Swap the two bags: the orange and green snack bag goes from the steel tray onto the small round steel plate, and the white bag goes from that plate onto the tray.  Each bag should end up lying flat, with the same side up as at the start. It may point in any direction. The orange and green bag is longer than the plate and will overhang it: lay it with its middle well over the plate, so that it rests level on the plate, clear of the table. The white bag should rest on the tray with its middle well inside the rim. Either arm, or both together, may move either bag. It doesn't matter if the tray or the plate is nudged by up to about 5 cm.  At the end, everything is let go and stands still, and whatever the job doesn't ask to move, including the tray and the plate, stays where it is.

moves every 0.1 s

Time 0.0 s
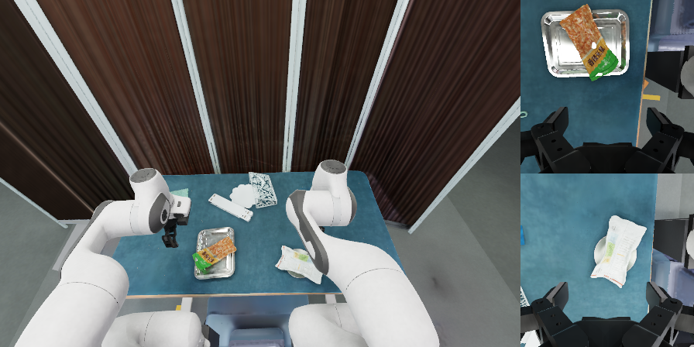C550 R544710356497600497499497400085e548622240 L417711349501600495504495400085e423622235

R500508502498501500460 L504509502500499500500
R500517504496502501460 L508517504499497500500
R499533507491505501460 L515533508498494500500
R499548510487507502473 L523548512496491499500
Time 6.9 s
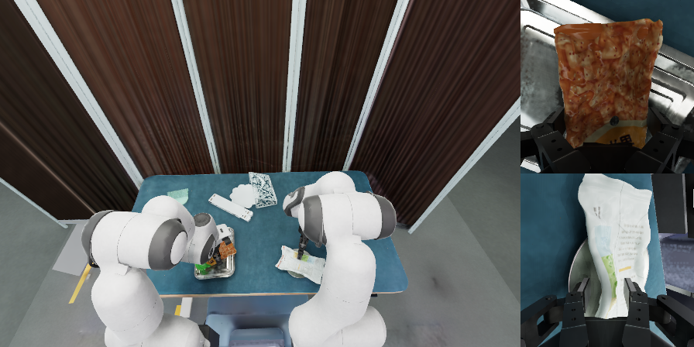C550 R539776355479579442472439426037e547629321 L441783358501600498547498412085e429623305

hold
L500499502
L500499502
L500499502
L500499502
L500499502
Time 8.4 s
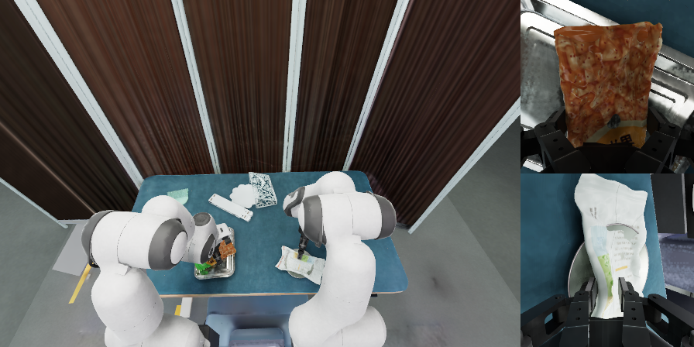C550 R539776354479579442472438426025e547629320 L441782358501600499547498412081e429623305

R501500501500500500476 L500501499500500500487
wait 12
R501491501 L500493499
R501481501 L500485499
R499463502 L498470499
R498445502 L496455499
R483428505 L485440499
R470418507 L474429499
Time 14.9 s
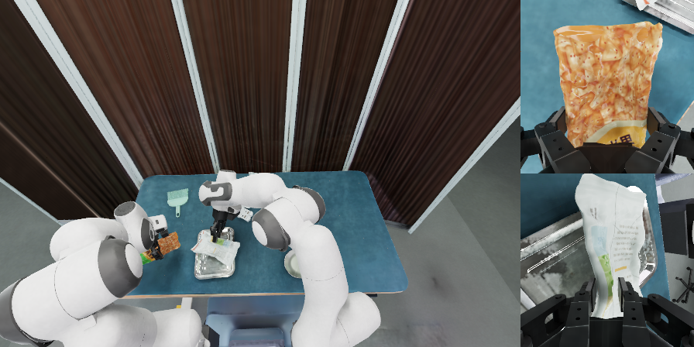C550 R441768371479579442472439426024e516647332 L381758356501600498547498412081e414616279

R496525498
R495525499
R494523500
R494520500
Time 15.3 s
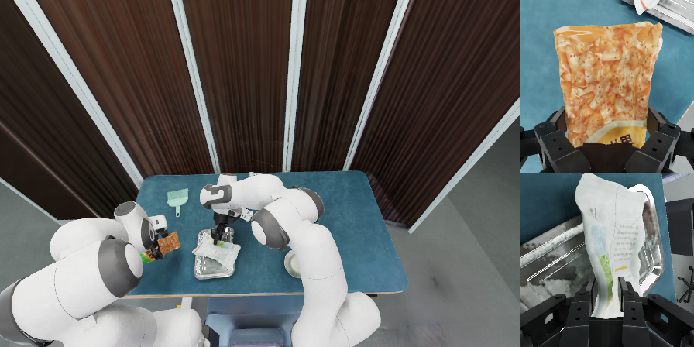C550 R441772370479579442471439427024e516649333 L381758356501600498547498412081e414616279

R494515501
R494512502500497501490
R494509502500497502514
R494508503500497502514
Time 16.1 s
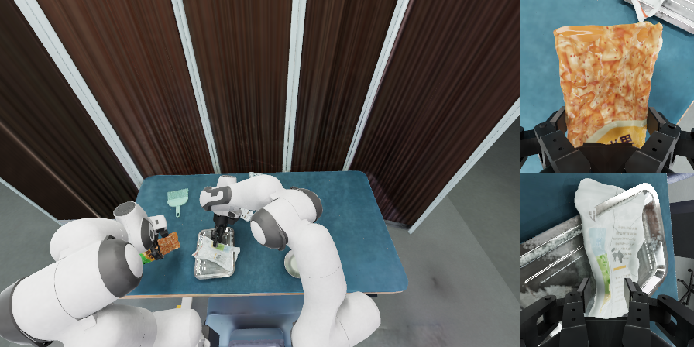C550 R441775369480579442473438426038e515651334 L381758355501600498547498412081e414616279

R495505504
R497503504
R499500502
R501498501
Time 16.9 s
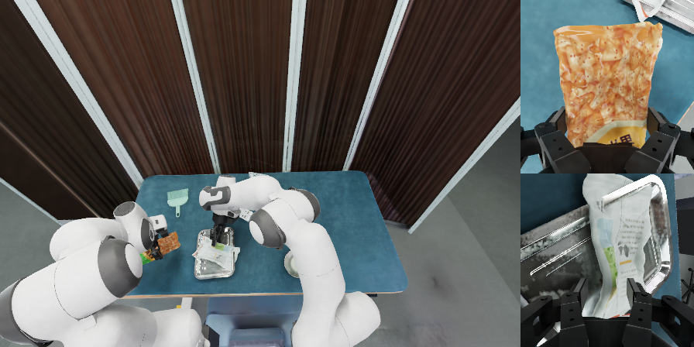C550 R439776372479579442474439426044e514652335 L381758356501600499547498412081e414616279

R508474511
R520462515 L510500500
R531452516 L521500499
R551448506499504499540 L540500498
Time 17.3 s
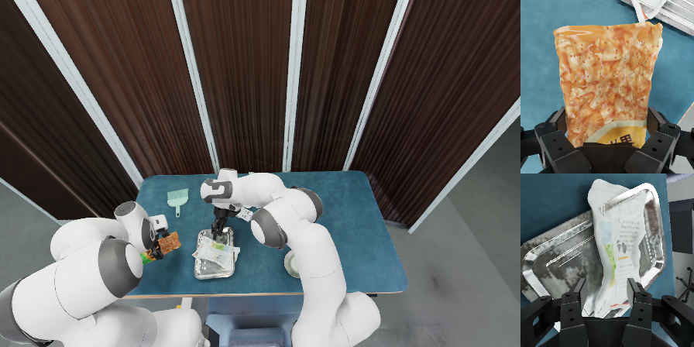C550 R442768377479579442473439426044e517649334 L383759356501600498548498412081e414616279

R567448494499508500540 L557500497
R580454477499513500540 L575499495
R586458461498517501529 L585498493
R586462451498521501518 L590497491
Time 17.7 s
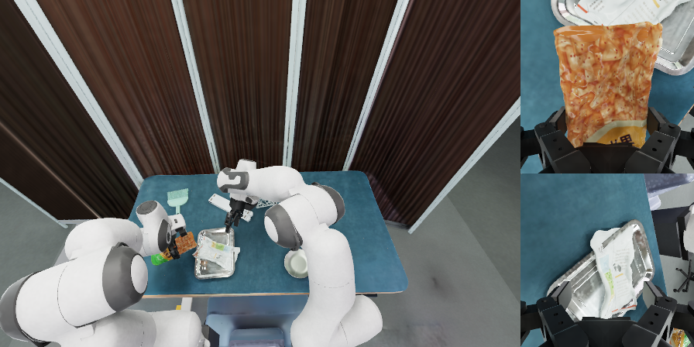C550 R462756378473578444465437430081e527637327 L402759356501600497547497412081e418615277

R585465448499524501507 L591496490
R584470450500526501500 L590496490
R584474451501527501500 L589497490
R585482455501528502500 L588498490
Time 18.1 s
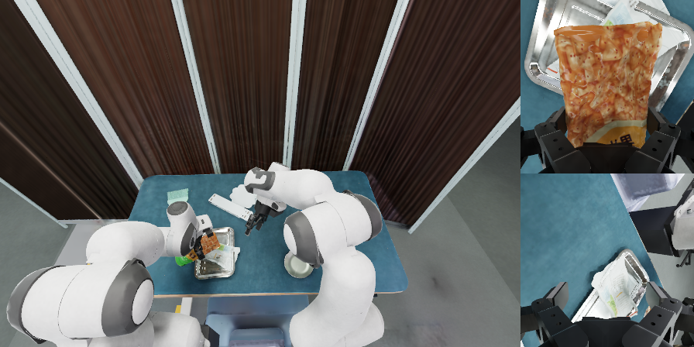C550 R487748369460577450450436441085e538624311 L429759355501600498547498412081e422615274

R584488459501529502500 L587499490
R584495463501530502500 L587499491
R583500466501530502500 L587499493
R581503469500530502500 L588500495
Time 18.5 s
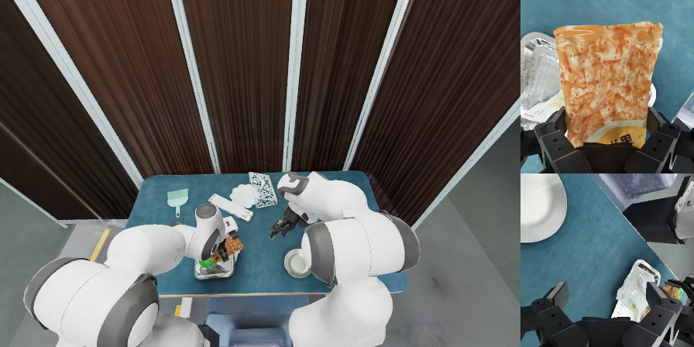C550 R514746362447577463437436457085e546618297 L454757353501600501547500412081e426615273

R579504470500530502500 L590503496
R577505472500529502500 L591507496497500500490
R576505473501528502500 L592510495496500500490
R576505474501526502500 L593512495495500500490
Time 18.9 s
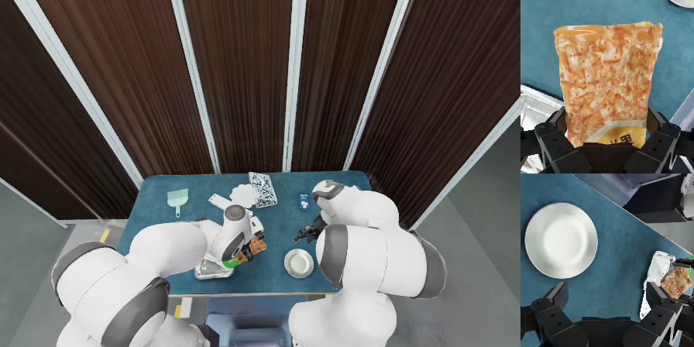C550 R540748358437575479428434477085e552616290 L480755352502600502548501412081e431616278

R576505474501524502500 L592512496495501501490
R577505473500521501500 L590512497496502502490
R577505473499519501500 L590512497496502503490
R569506474499512501500 L589519497496502503490
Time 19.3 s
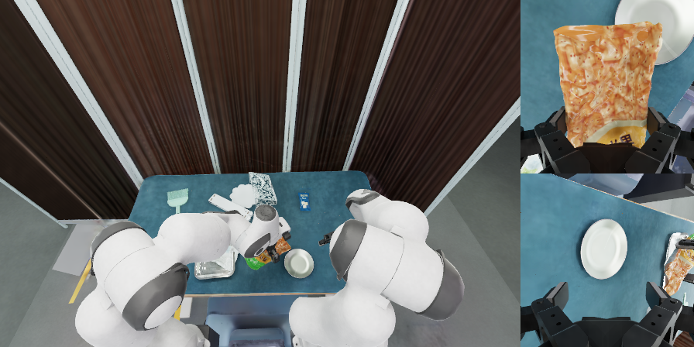C550 R566750353434575496425434493085e557617288 L506756350503600501548499412081e439619289

R563507478498507502500 L589525497497501503490
R551508484497502502500 L580534498497501503490
R543509488497500502500 L571541499497501503490
R531509490496498502500 L555543501497501503490
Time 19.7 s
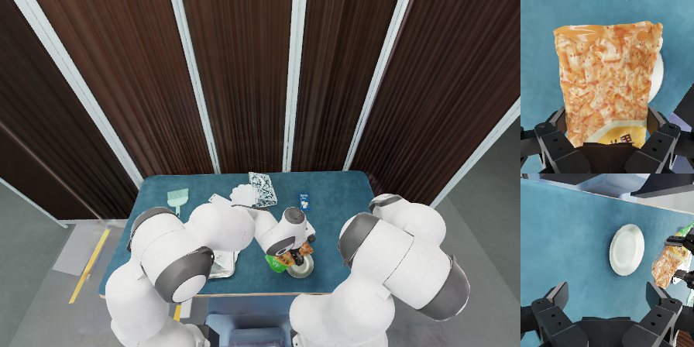C550 R583750349434575500425434497085e562618291 L529761349504600499548498412081e449626300

R522508491497498502500 L543542503498501503490
R511506492497498502500 L530535505499501504490
R503504492498498502500 L523528505500502503490
R499502492498499502500 L515518504501502503490
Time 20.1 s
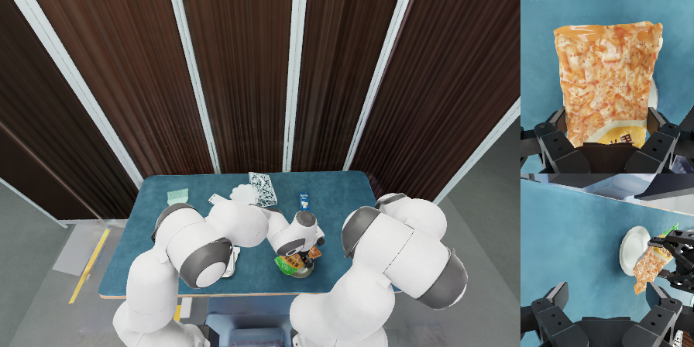C550 R588752349434576499425434497085e564619295 L538770349503600497548496412081e456633308

R497501492498499502500 L509512503502502503490
R497501492498499502500 L504508503502501503490
R497501492498499502500 L502506502502501503490
R497501494 L501506501501501503490
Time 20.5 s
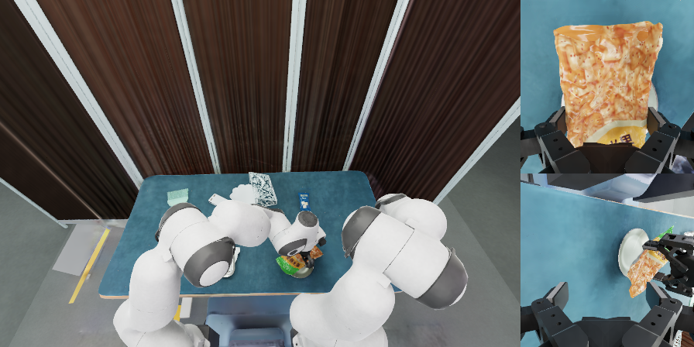C550 R587752348434575498425434497085e564619295 L539771350503600498548496412081e458634309

R498501496 L501506501501502503490
R498501498 L502506500501502503490
R498501499 L502506500
L502504500
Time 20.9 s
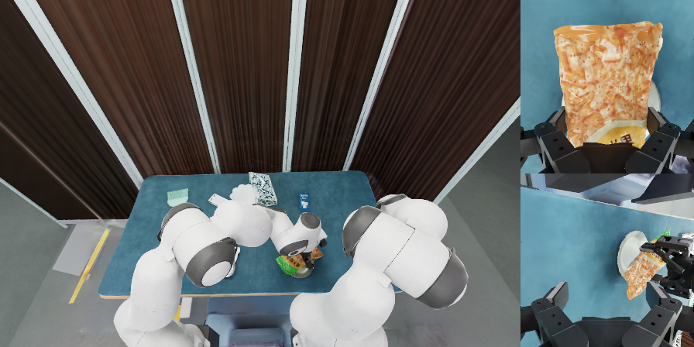C550 R587752347433574497426433497085e564619295 L539772350501600499547498412081e459635309

L501502501
hold
hold
L499498500
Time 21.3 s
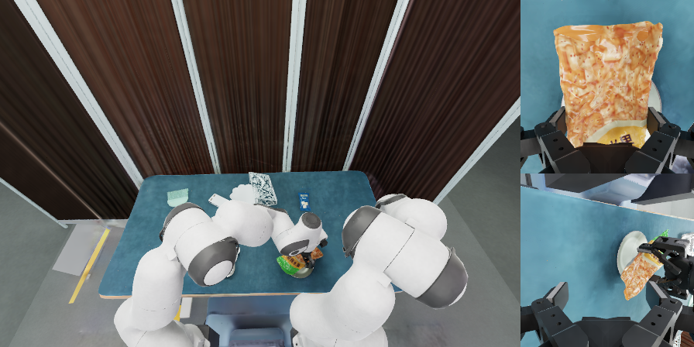C550 R587752347433574497426433497085e564619295 L540773350500600498547499412081e459636310

L499499499
L499499499
L499499499
L499499499
L499499499
L499499499
L499499499
L499499499
L499499499
L499499499
L499499499
L499499499
L498508499
L498518498
L498524498
L500530500
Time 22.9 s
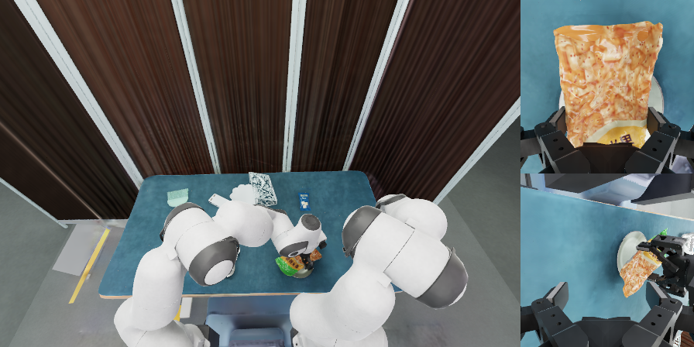C550 R587752347433574497426433497085e564619295 L538775349499600498546499411081e460636310

L502529501
L504526502
L505518502
L506512503
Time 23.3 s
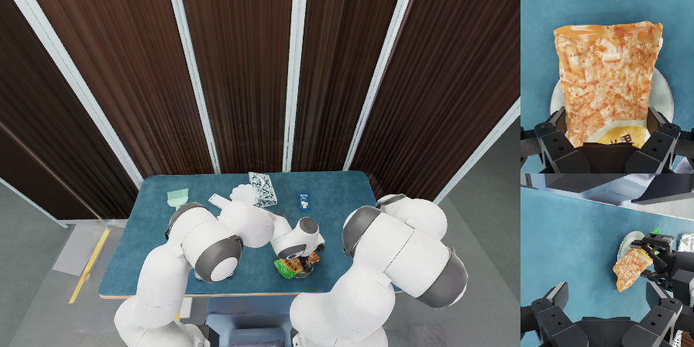C550 R587752347433574497426433497085e564619295 L537781348499600497546498411081e461639312

L507507504501498498514
L507506504
L506506504
L506506504
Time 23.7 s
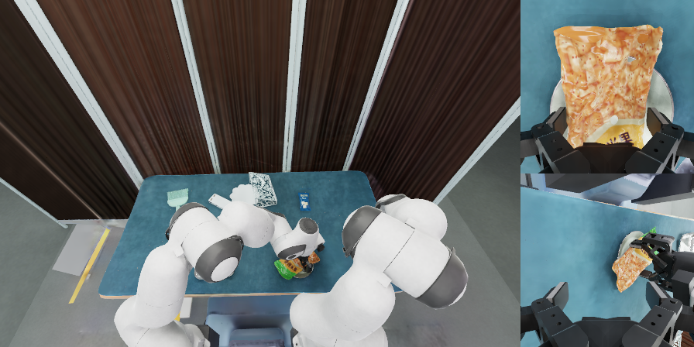C550 R587752347433574497426433497085e564619295 L538781349500600498546498411085e462639312

L505506503
L504506502
L503504502
L502502502
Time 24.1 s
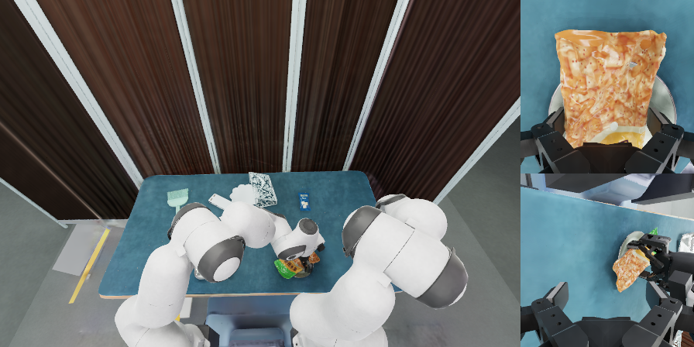C550 R587752347433574497426433497085e564619295 L539782349501600499547498412085e463640313

L501501501
hold
L500496500
L500491500
L500477500
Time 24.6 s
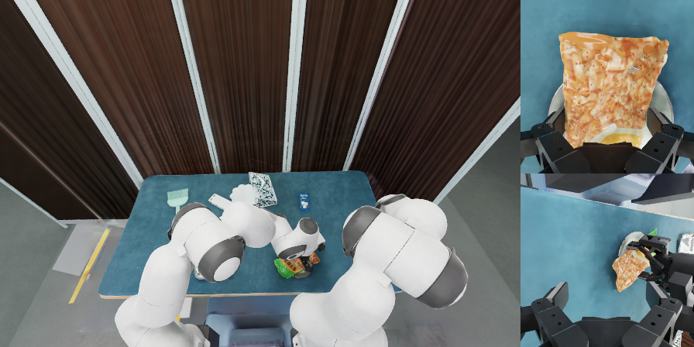C550 R587752347433574497426433497085e564619295 L539782350501600499547498412085e462640312

L499464499
L497443498
L494425496
L492412494
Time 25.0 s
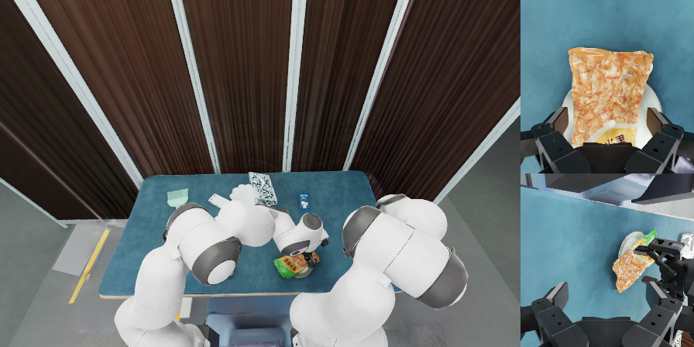C550 R587752347433574497426433497085e564619295 L542771352501600500548500412085e460636309

L489429492
L487431490497502501500
L486455488497502501500
L486472488496502501500
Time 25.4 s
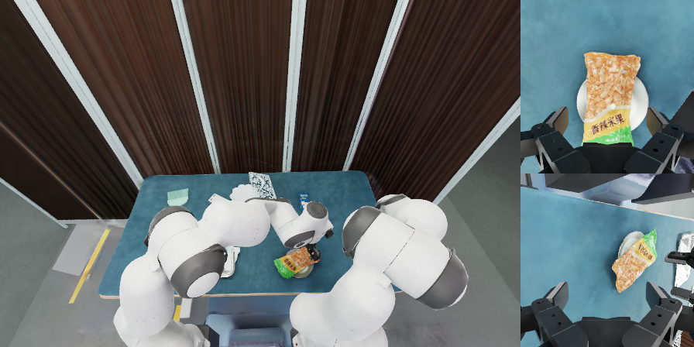C550 R587752347433574497426433497085e564619295 L542754353501600502548502412085e454629303

L487485488496502500500
L487492487495502500500
L488493487495502500500
L488493487495501500500
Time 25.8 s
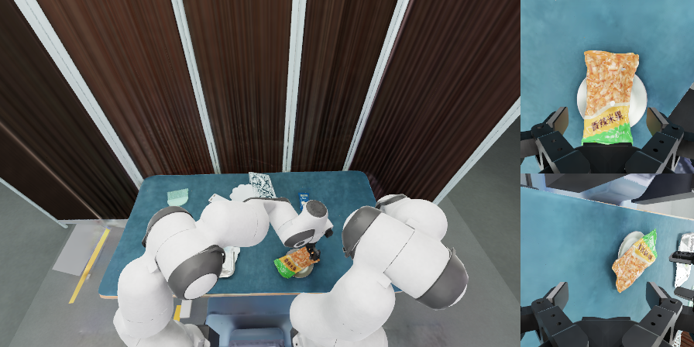C550 R587752347433574497426433497085e564619295 L541753352501600500548500412085e453628302

L489492489497501500500
L491491493
L494492495
L497495497
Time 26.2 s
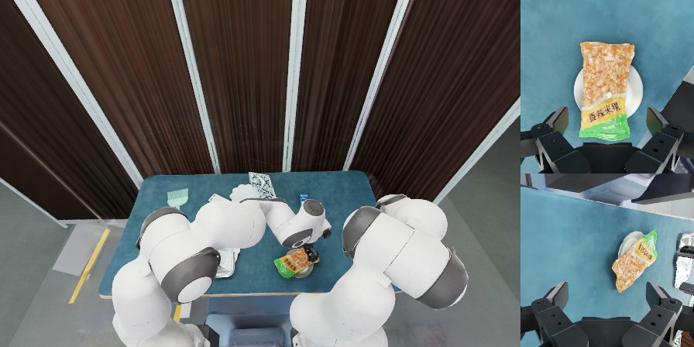C550 R587752347433574497426433497085e564619295 L539751350501600499547498412085e451626300

hold
L502502501
L503503502
L503503502
L503503502
L503503502
L503503502
L503503502
L503503502
L503503502
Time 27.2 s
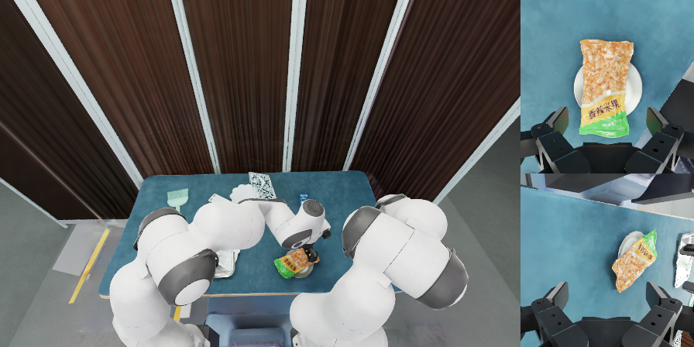C550 R587752347433574497426433497085e564619295 L538751349501600499547499412085e451626299

L503503502
L503502502
L503501502
L502500502
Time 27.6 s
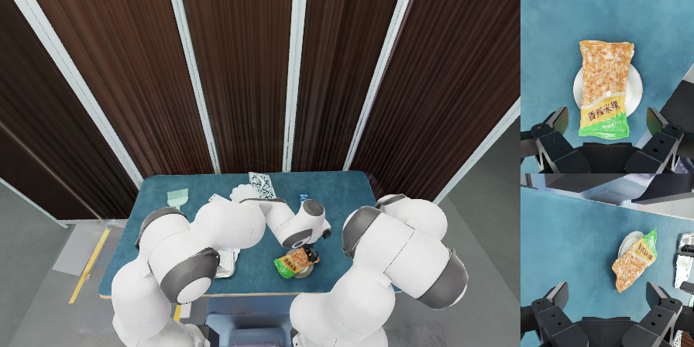C550 R587752347433574497426433497085e564619295 L539751349501600498547498412085e451626300

hold
hold
hold
hold
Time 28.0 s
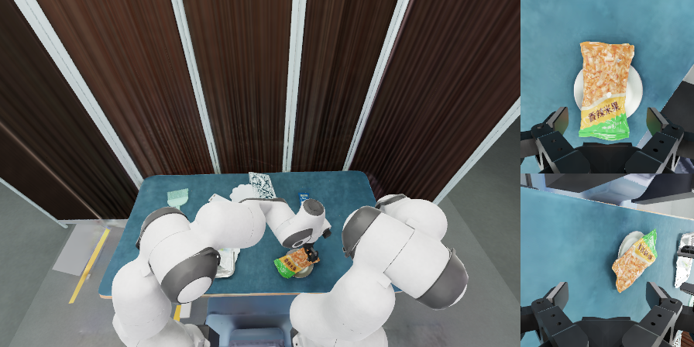C550 R587752347433574497426433497085e564619295 L539751350501600498547498412085e451626300

hold
hold
hold
hold
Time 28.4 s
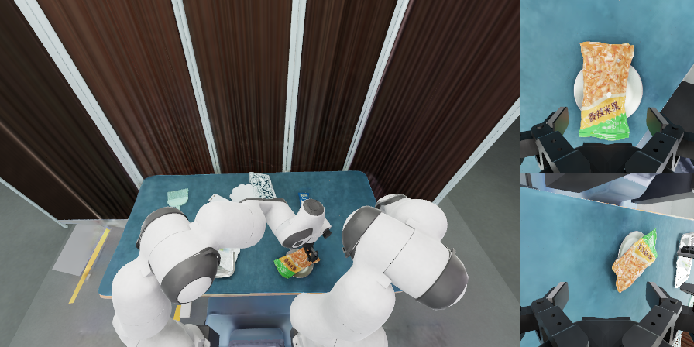C550 R587752347433574497426433497085e564619295 L539751350501600498547498412085e451626300

hold
hold
hold
hold
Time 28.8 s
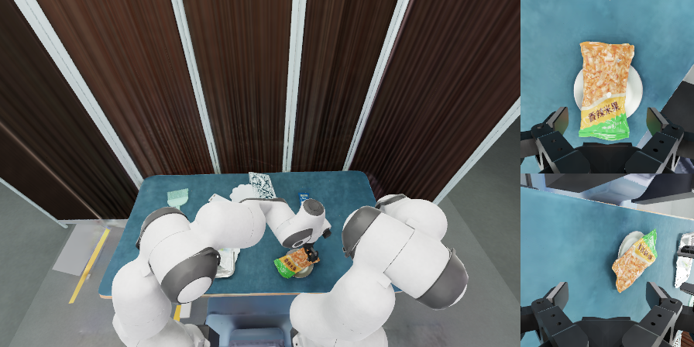C550 R587752347433574497426433497085e564619295 L539751350501600498547498412085e451626300

done
